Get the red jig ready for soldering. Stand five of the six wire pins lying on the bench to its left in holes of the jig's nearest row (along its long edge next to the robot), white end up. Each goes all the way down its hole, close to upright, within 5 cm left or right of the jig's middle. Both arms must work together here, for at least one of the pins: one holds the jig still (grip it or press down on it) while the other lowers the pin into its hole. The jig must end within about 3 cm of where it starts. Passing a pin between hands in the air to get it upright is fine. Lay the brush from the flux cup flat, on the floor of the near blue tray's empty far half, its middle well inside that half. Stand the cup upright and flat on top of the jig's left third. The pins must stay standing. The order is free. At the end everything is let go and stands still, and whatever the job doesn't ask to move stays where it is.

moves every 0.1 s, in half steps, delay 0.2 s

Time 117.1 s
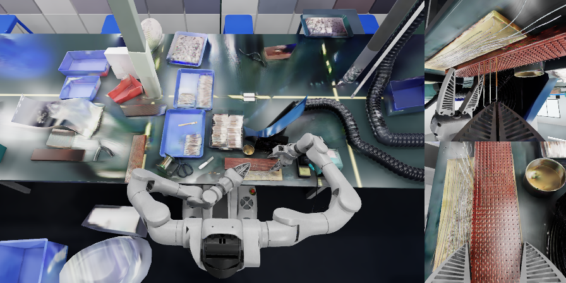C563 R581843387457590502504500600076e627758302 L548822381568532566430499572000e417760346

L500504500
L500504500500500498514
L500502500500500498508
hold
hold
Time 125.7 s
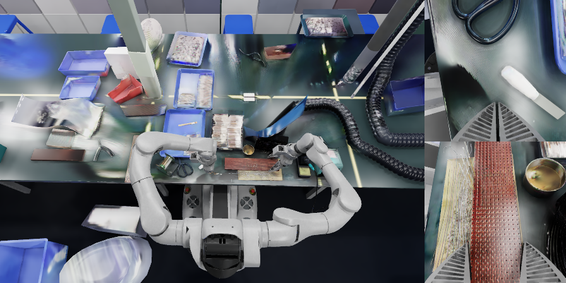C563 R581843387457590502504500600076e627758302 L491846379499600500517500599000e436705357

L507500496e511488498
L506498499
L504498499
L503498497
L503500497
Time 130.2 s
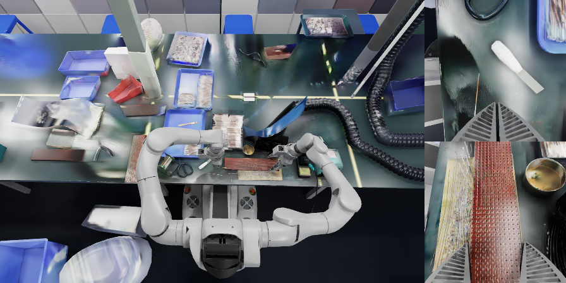C563 R581843387457590502504500600076e627758302 L501839384499600499506501600000e447700356

L501506506502500499512e509494498
L500504508502500499512e509492498
L504498509502500499508
L503500507
L501500504
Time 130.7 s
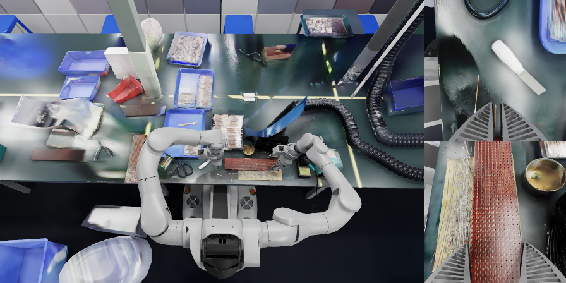C563 R581843387457590502504500600076e627758302 L501840384500600499505501600010e448700356

L501500506
hold
hold
hold
hold
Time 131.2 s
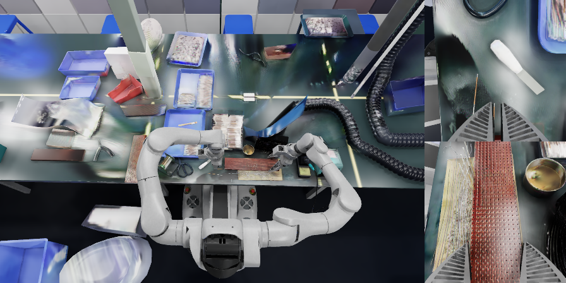C563 R581843387457590502504500600076e627758302 L501840384500600499505501600010e449700356

L517500498500504500500
L532500493500506500500
L543500492500508500500
L544500490500508500500
L543500492500506500500
L541500493
L536502494
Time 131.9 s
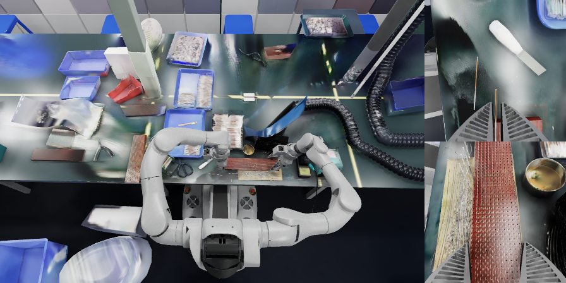C563 R581843387457590502504500600076e627758302 L511840383500600499511501599010e455701356

L531502491
L525502491
L514500493e522496495
L512500493e520494492
L515498499
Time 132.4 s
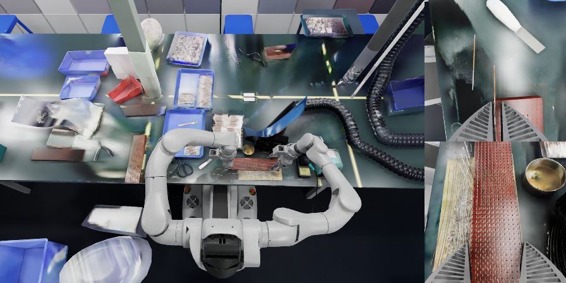C563 R581843387457590502504500600076e627758302 L517840381500600499511501599010e462702355

L515500499
L513500499
L512500494
L512500493
L512500494
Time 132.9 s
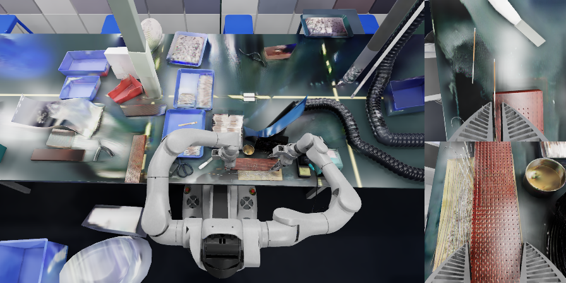C563 R581843387457590502504500600076e627758302 L520840382500600500511500599010e465702354

L507500496
L501500494498500501495
L499500494498500501495e507494496
L498500500500500500495
hold
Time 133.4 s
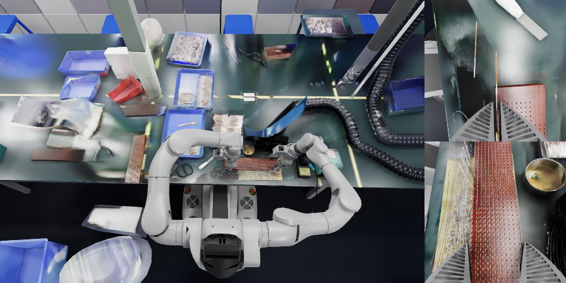C563 R581843387457590502504500600076e627758302 L522840381499600499511501599001e467702354

hold
hold
L501500496500500500508
hold
hold
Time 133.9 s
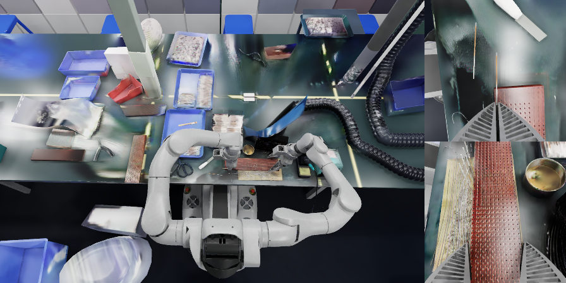C563 R581843387457590502504500600076e627758302 L522840381500600499511501599000e465701354

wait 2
L503476507505492487505
L506450512510484476500
L507448514511480470500
L515458514511480470500
L522464509509480469500
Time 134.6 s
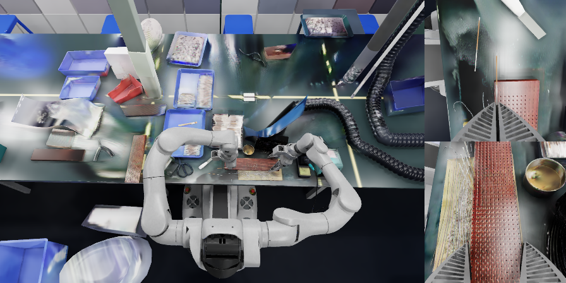C563 R581843387457590502504500600076e627758302 L524833382513599505502494600000e453699355

L523468505510480467500
L523468505510478467500
L522468503510478467500
L522470503510480467500
L521472499510480467500
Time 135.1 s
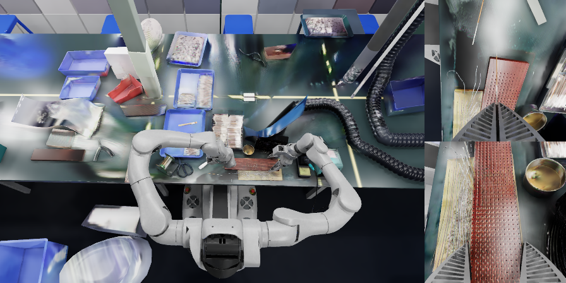C563 R581843387457590502504500600076e627758302 L529824385538590520482486597000e430702354

L521474499510480467500
L519478498510480467500
L517482498509480469500e440570484
L518486494507480469500e448576484
L519492490508480467500
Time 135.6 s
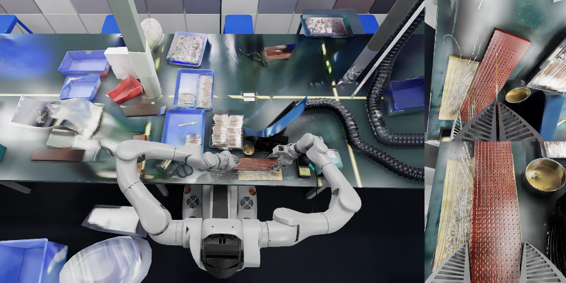C563 R581843387457590502504500600076e627758302 L534817385556574537461484591000e414713350

L519494490508480467500
L520498486507480469500
L520502486507480469500
L523504483507480469500
L521508482507480469500
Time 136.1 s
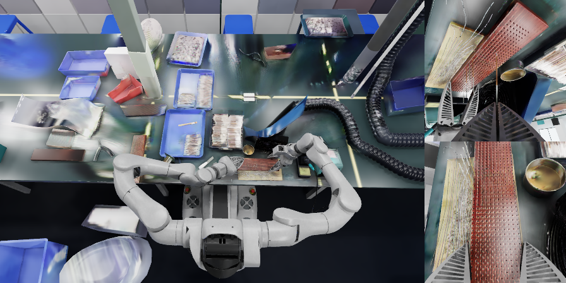C563 R581843387457590502504500600076e627758302 L539813385566552554442489581000e407733347

L522512478508482467500e517616479
L517516479505482470500e520614474
L510518482500488482500
L509518488497496493500
L505512497
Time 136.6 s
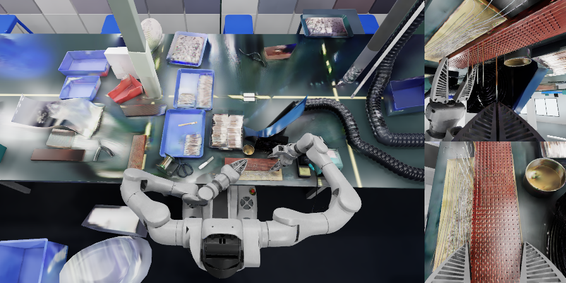C563 R581843387457590502504500600076e627758302 L543815381567532568429499570000e410755344

L504508501
L504508501
L506508501
L504506501
hold
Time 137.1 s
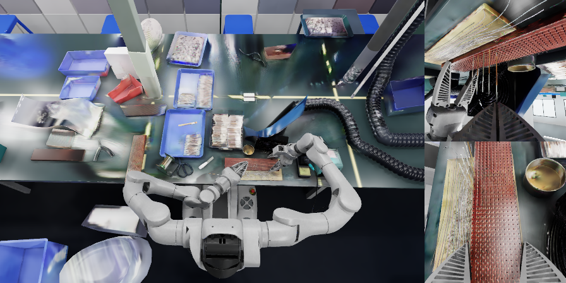C563 R581843387457590502504500600076e627758302 L544818381566532568429500570000e411759343

L502500500
L502500500
L502500499e497510493
Le497510493
L500504498
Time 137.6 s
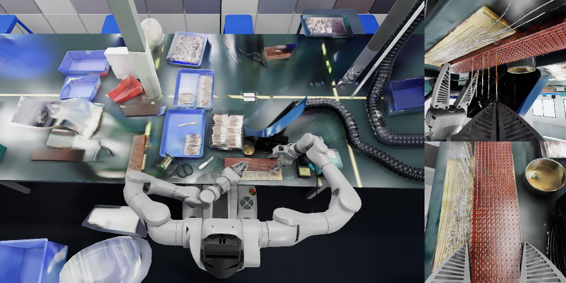C563 R581843387457590502504500600076e627758302 L544818381566531568429500570000e412760343

hold
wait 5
L498502500
L498504500
L498506500
L500504500
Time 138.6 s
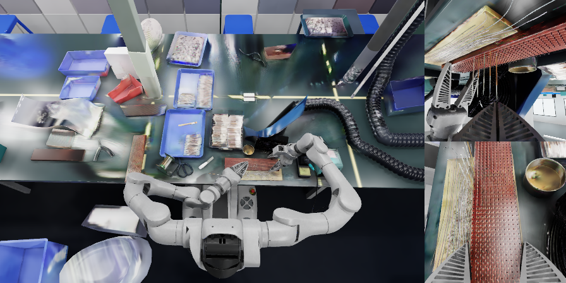C563 R581843387457590502504500600076e627758302 L544819381567531568429500570000e411761342

hold
L500502498
hold
hold
hold
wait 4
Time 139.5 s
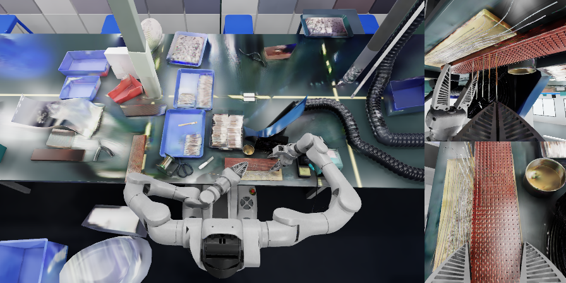C563 R581843387457590502504500600076e627758302 L544820381567531568429500570000e411761342

hold
L500502500
L500504500
hold
hold
L500502500
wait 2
L502502500
hold
L500502500
L500502500
L500504500
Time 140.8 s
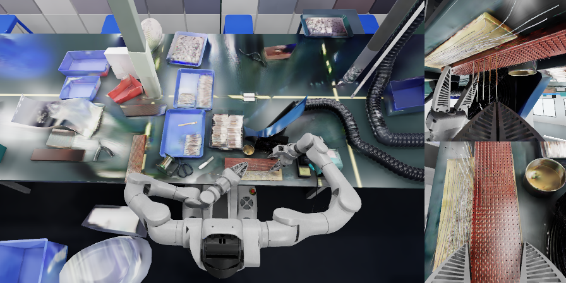C563 R581843387457590502504500600076e627758302 L544820381567531568429500570000e412762341

L500506500
L500506500
hold
hold
hold
hold
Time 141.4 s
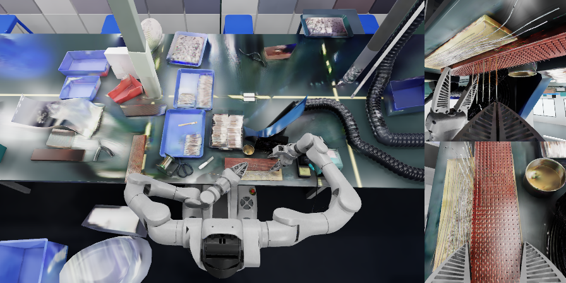C563 R581843387457590502504500600076e627758302 L544821381567531568429500570000e412762341

L500504500
L500506500
L500506500
L500506500
L500504500500500500514
L500502500500500500508
hold
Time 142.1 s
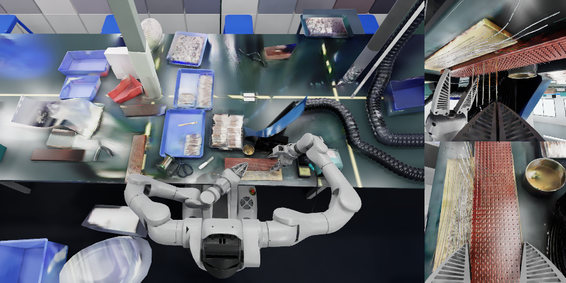C563 R581843387457590502504500600076e627758302 L544822381567531568429500570004e412763341

hold
hold
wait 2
L494494492
L487490487
L481486485
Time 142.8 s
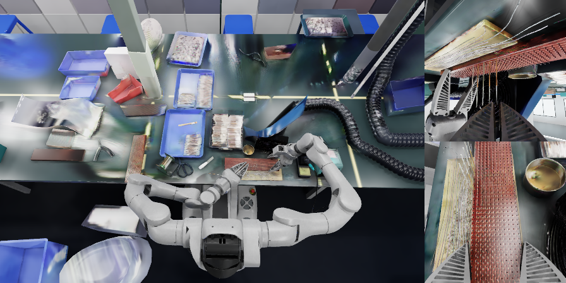C563 R581843387457590502504500600076e627758302 L544822380567531567429500570006e411762341

L480486487
L473488500497510512500
L466490515493520521500
L461486534492522525500
L462486540494522527500
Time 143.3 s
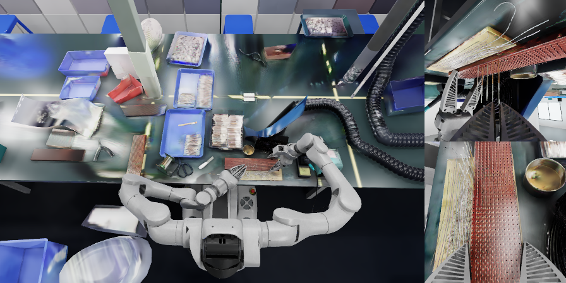C563 R581843387457590502504500600076e627758302 L539820377570538561435499576006e406754340

L477486554494524527518
L488492561494524527518
L498498571494522527510e523434526
L506504569494524527500e539448536
L508518561492524527500
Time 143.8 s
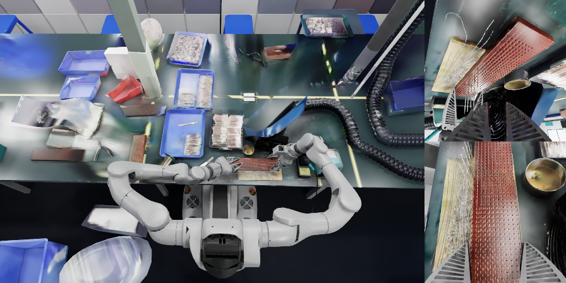C563 R581843387457590502504500600076e627758302 L536819389570559541454493588023e403731344

L509514566492524527500
L513508567490524526500
L515506567490524526500
L517506568492524527500
L518508564494524527500
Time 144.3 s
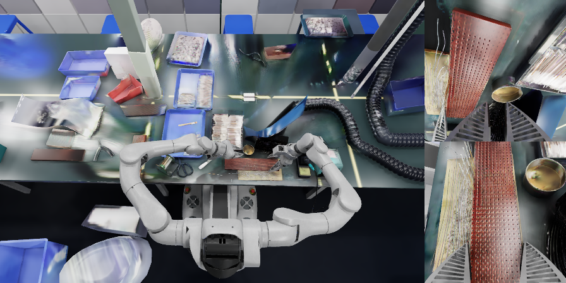C563 R581843387457590502504500600076e627758302 L538825404561577519477495597023e421719354

L523516553495520521500
L527516541494514515500
L528516529495510511500
L526512522498508510500
L522512513498508508500
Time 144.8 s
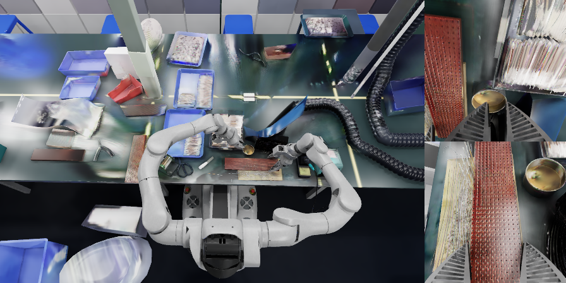C563 R581843387457590502504500600076e627758302 L543829416548587505493498600023e446715359

L518510510499506504500
L517508508499504504500
L511508507
L511506505500504502500
L507506504497504503500
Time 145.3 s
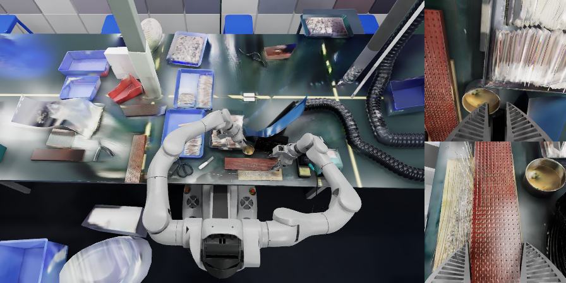C563 R581843387457590502504500600076e627758302 L546831419544590502498499600023e460717359

L509506506
L511506507500502502500
L508504502
L506500499
hold
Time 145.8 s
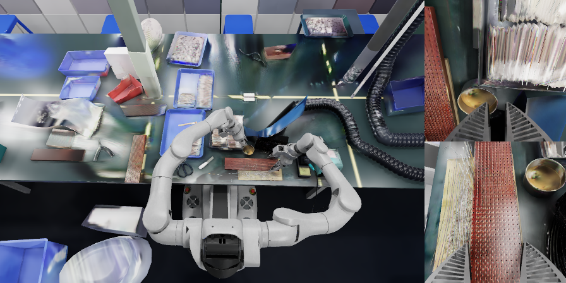C563 R581843387457590502504500600076e627758302 L548833420542591500500500600023e467720358

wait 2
L506516501
L512532503
L515536499
L515530495
L513524497
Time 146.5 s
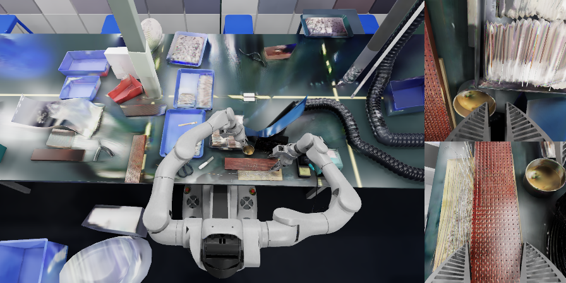C563 R581843387457590502504500600076e627758302 L550837421542591500500500600023e471723357

L511522496
L509514498500500500492
L505506497500502500492
L500502500500502500488
L500500500500500500490
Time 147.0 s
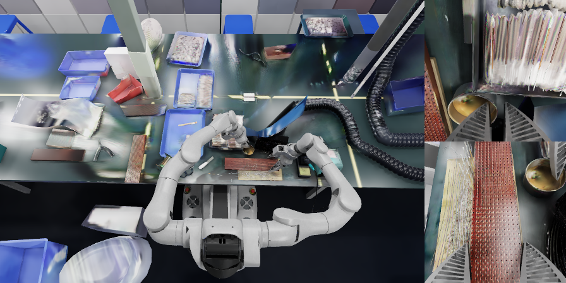C563 R581843387457590502504500600076e627758302 L552841421542591499501500600014e475727355

L500500500500500500493
hold
hold
hold
L500484498
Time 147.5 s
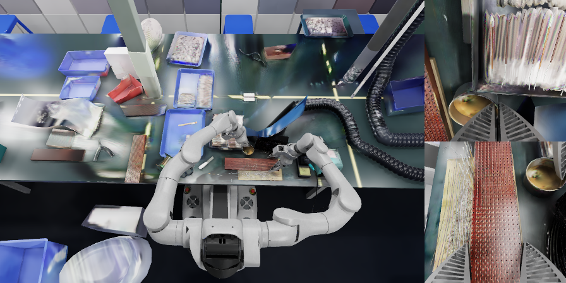C563 R581843387457590502504500600076e627758302 L552841421542591499501500600003e474726355

L501468496
L497452485
L491446475
L490464483
L494484499
L502494500
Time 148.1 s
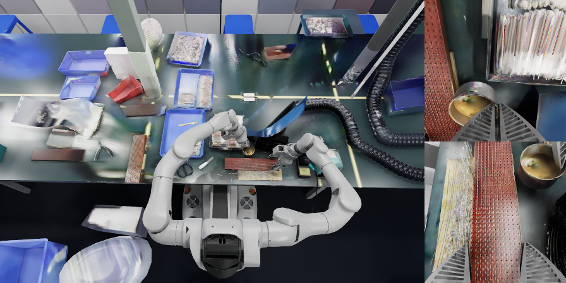C563 R581843387457590502504500600076e627758302 L550833417542591499501500600003e468720357

L504496499
L504496499
L504496499
L502498500
hold
hold
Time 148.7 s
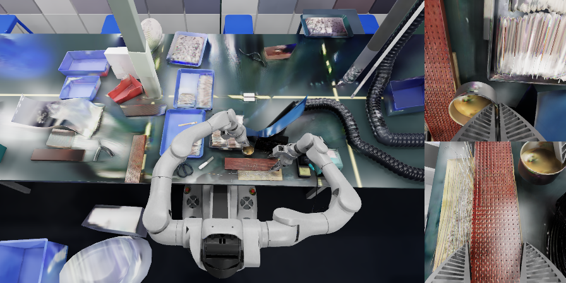C563 R581843387457590502504500600076e627758302 L550832417542591499501500600003e464717358

L480498479
L456500459
L453500464
L450498466
L450498460
L453500462
L460504470
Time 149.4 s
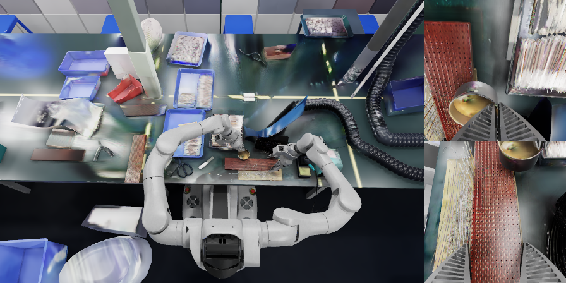C563 R581843387457590502504500600076e627758302 L541832407542591499501500600003e450714359

L465508473
L469508476
L474506480
L480504487
L486508491
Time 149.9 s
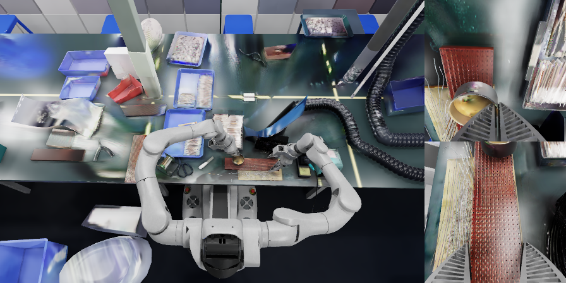C563 R581843387457590502504500600076e627758302 L533833400543590499501500600003e439712359

L488514491
L490514491
L492514492
L494512492
L496514493
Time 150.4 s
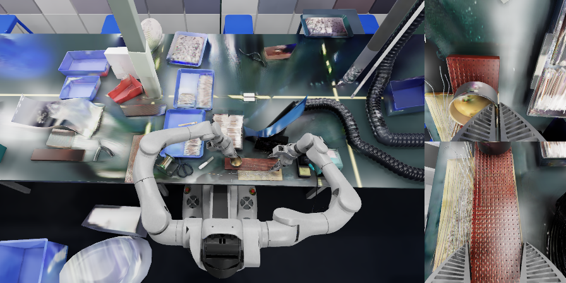C563 R581843387457590502504500600076e627758302 L531834399542591500501500600003e437712358

L499514496
L499512498
L498508500
L500504502
L500504502
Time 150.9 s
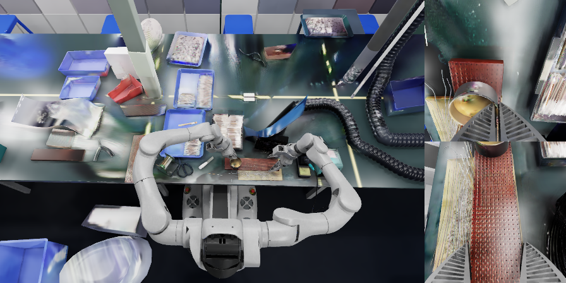C563 R581843387457590502504500600076e627758302 L531836398542591499501501600003e436713358

L498504501
L498504501
hold
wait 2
R500500500500500500526 L500500500500500500515
R500500500500500500526 L500500500500500500515
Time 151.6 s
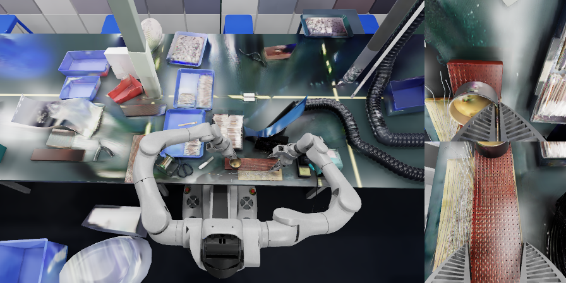C563 R581843387457590502504500600076e627758302 L531837398542591499501500600003e436713358

R500500500500500500516 L500500500500500500512
hold
hold
hold
hold
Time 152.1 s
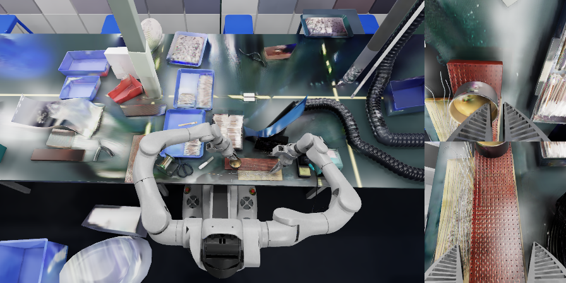C563 R581843387457590502504500600100e627757302 L531837398542591499501500600016e435712358

R508486500 L490480500
R515470499 L482460500
R520450503 L465440500
R523438505 L457428500
R529426507 L444416503
R532418505 L436410503
R521444509 L458444505
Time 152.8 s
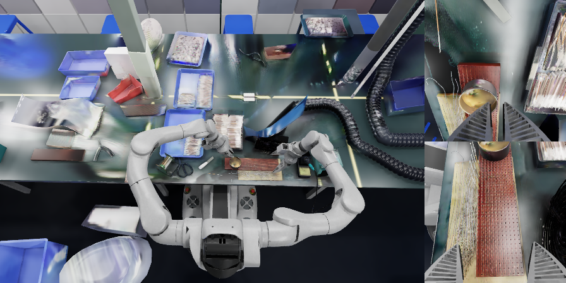C563 R586833386457590501504501600101e629753301 L522823398542591499502501600016e429705355

R509460523506500499500 L485478505
R498486508 L497498497
R497492505 L497500497
R497494503 L497500497
R498496501 L497500497
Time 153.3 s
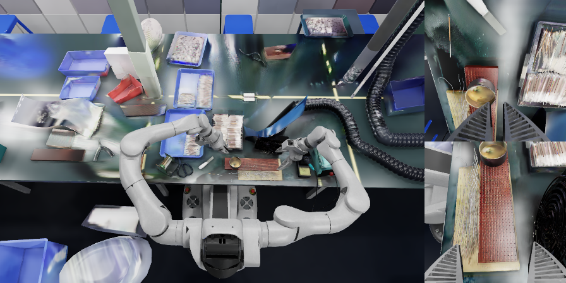C563 R589826387458591502505500600101e630748301 L517815399543590499501500600016e423700351

hold
hold
hold
hold
hold
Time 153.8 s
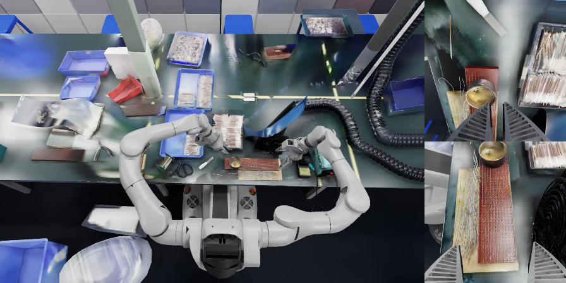C563 R589826387457590502504500600101e630748301 L517815399542591499501500600016e423700351

hold
hold
hold
hold
hold
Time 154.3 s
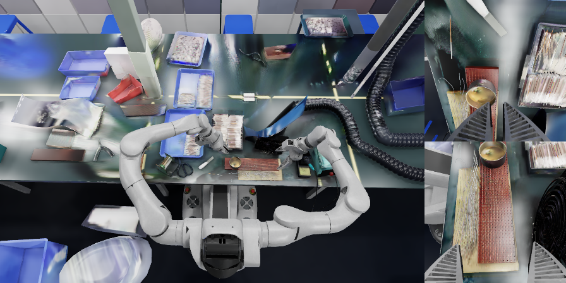C563 R589826387457590502504500600101e630748301 L517815399542591499501500600016e423700351

hold
hold
hold
hold
hold
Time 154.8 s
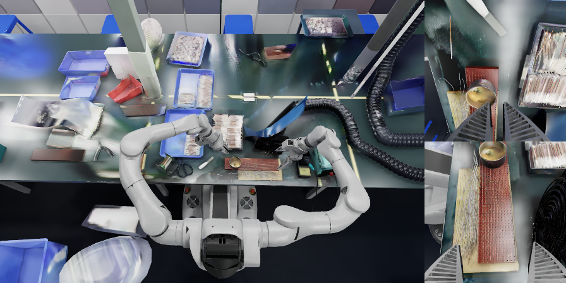C563 R589826387457590502504500600101e630748301 L517815399542591499501500600016e423700351

done
